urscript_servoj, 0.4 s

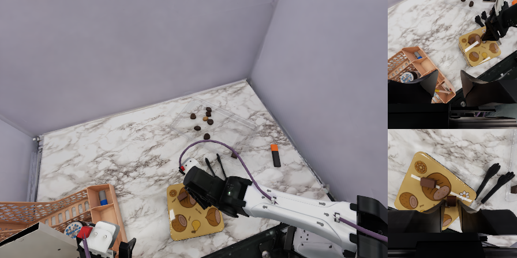R joints 45 88 56 -30 9 15, 250 -82 82, 44 23 -87, 45 -89 0, 33. L joints -37 40 44 -39 -2 -1, 194 172 208, 68 -45 -57, -55 -83 0, 64. Camera 125 -10 756, 50 -17 -85, -34 -94 -1
servoj([0.7853, 1.5317, 0.9736, -0.5149, 0.1569, 0.2580]) # right
rq_move(158) # right
servoj([-0.6484, 0.6925, 0.7744, -0.6822, -0.0373, -0.0248]) # left
rq_move(67) # left

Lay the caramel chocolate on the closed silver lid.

servoj([0.6951, 1.5064, 1.1297, -0.6675, 0.1160, 0.1699]) # right
rq_move(161) # right
rq_move(63) # left
